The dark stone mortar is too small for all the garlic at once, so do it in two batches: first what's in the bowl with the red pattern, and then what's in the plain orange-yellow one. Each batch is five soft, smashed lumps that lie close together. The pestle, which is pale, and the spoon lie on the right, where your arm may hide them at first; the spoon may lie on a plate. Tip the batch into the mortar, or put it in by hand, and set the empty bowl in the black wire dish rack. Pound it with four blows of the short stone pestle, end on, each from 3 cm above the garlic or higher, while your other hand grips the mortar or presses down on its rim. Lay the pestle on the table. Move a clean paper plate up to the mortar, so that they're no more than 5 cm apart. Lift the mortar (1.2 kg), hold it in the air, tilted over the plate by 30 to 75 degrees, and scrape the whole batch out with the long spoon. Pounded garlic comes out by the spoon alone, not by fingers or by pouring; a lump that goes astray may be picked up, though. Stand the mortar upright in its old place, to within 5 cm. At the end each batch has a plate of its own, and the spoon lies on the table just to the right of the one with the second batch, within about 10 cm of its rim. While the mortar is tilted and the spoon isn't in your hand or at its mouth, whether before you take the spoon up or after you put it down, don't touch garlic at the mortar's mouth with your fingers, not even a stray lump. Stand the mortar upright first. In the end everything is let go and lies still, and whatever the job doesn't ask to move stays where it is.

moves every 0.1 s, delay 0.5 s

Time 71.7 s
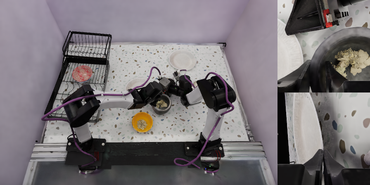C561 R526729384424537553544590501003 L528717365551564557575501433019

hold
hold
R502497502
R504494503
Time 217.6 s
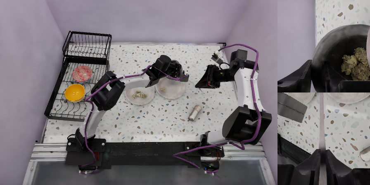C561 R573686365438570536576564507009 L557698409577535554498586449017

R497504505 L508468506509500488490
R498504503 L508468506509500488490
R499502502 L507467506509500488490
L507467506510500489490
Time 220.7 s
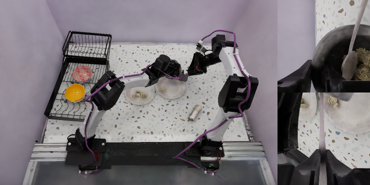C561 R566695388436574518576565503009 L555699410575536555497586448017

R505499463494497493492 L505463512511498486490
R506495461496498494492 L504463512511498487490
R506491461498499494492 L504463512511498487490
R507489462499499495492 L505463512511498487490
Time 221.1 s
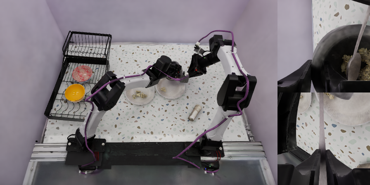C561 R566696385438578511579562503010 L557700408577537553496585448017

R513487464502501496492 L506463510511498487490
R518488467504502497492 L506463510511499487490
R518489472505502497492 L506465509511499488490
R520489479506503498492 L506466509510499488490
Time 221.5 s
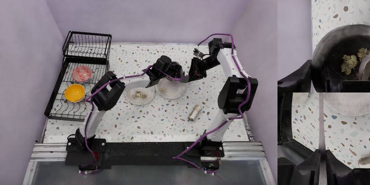C561 R565697378439579508579561502010 L557700408577536552496585447017

R517490483505502499492 L506467508510499488490
R515492485505502499492 L506467508510499488490
R513492486504502500492 L506468508510499489490
R511492486504501500492 L506468508510499489490
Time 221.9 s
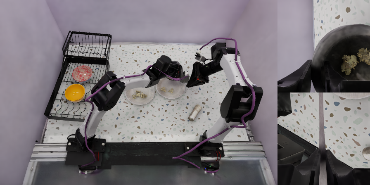C561 R566694369440579510580560502010 L557699408578535553497585448017

R510491488505501500492 L506468508509499489490
R510492487504501500492 L506468507509500489490
R509492487504501500492 L507468507509500489490
R507493489503500500492 L507468506509500489490
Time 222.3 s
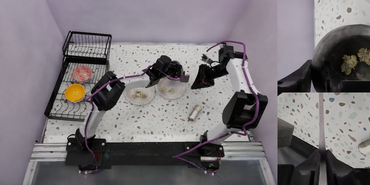C561 R571693365441579517580560501010 L557698408578534553498586448017

R504494491 L507468506509500489490
R502495492 L507468506509500489490
R502496492 L507468506509500489490
R502496492 L507468506509500489490
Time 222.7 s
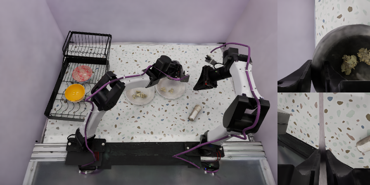C561 R573692364441578520580560501010 L557698408577534554498586448017

R502496492 L507468506509500489490
R502496492 L507468506509500489490
R502497494 L507468506509500489490
R501499496 L507468506509500489490
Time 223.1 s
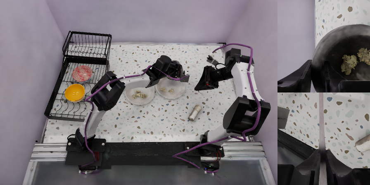C561 R574691364440577522579561502010 L557698408577534554498586448017

L508468506509500489490
L507469506509500489490
L508468506509500489490
L507469506509500489490
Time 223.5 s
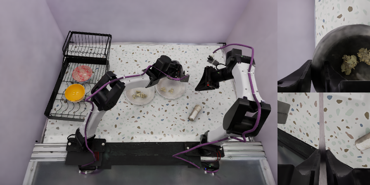C561 R574690362440577522580560503009 L557698408577534554498586448017

L507469506509500489490
R499500500502501500492 L507469506509500489490
R497500499505503501492 L507469506509500489490
R493500500510505502492 L507468506509500489490
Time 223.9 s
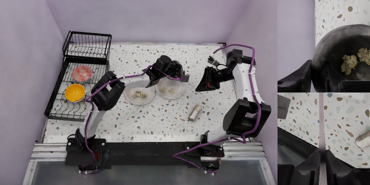C561 R574690361440577522580560503009 L557698408577534554498586448017

R490497503515507502492 L508469506509500489490
R490495511515507502492 L507469506509500489490
R491494518512505502492 L507469506509500489490
R492496523508504501492 L507469506509500489490
R492499522505503501492 L507469506509500489490
R491500519504502501492 L507469506509500489490
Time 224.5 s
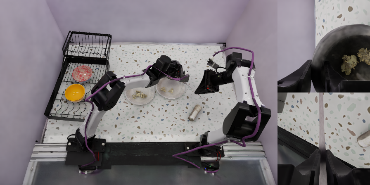C561 R573691358440576525579561504009 L557698408577534554498586448017

R492500518503502501492 L508469506509500489490
R494500516503502501492 L508469506509500489490
R496501514502502500492 L507469506509500489490
R497501511 L508469506509500489490
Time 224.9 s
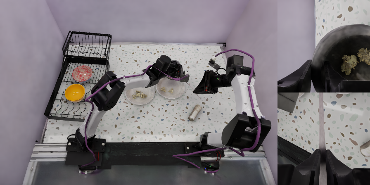C561 R571690360441573535579561506009 L557698408577534554498586448017

R498502510 L508469506509500489490
R498502509 L507469506509500489490
R499502509 L507469506509500489490
R499502508 L508469506509500489490
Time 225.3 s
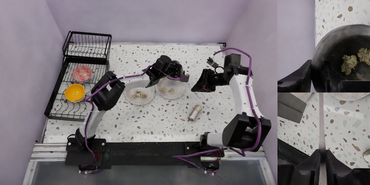C561 R569690362441572536578562506009 L557698408577534554498586448017

R501502506 L508469506509500489490
R501501503 L508468506509500489490
R502501501 L507469506509500489490
L507469506509500489490
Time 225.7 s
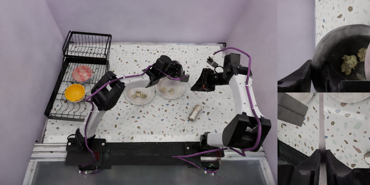C561 R569690363440571537578562506009 L557698408577534554498586448017

L507469506509500489490
L507469506509500489490
L508469506509500489490
L507469506509500489490
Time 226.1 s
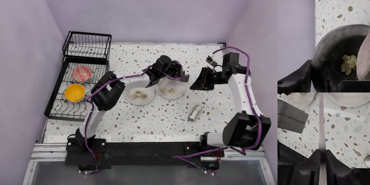C561 R568690365441571538578562506009 L557698408577534554498586448017

L507469506509500489490
R499501502 L507469506509500489490
R499503504501500501492 L508469506509500489490
R498507510502500501492 L507469506509500489490
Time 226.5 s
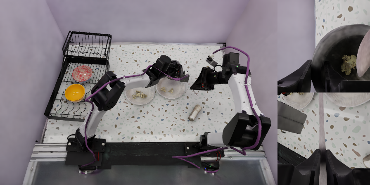C561 R569690365441571538579562505009 L557698408577534554498586448017

R497511516504500501492 L507469506509500489490
R496512521504501502492 L507469506509500489490
R496512524505501502492 L507470506509500489490
R496510526505501502492 L507470506509500489490
R496509526506501502492 L507470506509500489490
R496507525505501502492 L507469506509500489490
R497506523505501502492 L507469506509500489490
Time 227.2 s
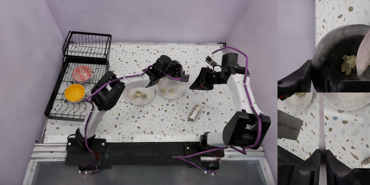C561 R568692367441571539579562506009 L557698408577534554498586448017

R497503517504501502492 L507470506509500489490
R498502515504500501492 L507470506509500489490
R499502514503500501492 L507470506509500489490
R499503514 L507470505509500489490
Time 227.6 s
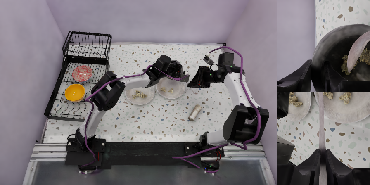C561 R568696373441569542578562508009 L557698408577534554498586448017

R499503514 L507469506509500489490
R500500514 L507470506509500489490
R500498515503500501492 L507469505509500489490
R501497516504501501492 L508469505509500489490
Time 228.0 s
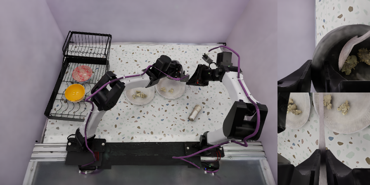C561 R567698377441568544578562509009 L557698408577534554498586448017

R501495515504501500492 L509470504509501489490
R502494514504501499492 L510469503509501489490
R503494513504501499492 L510470503509501488490
R503494513504501499492 L510470503508501488490
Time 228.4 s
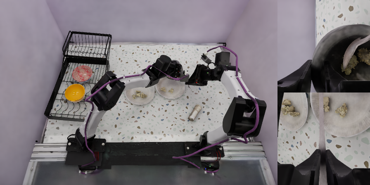C561 R567701379440568542577563508009 L557698409577534554498586449017

R503494512504501499492 L509470504508501488490
R503493513504501499492 L509470504508501488490
R503493512504501499492 L509470504508501488490
R503494511504501499492 L509470504509501488490
